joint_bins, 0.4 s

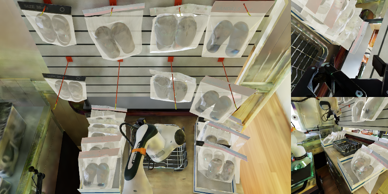R joints -48 -24 33 -124 61 115 10, 563 50 418, 46 55 -69, 55 44 71, 70. Camera -16 2 1504, 59 2 -80, 3 -100 0

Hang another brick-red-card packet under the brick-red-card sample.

135 114 135 119 118 125 132 212
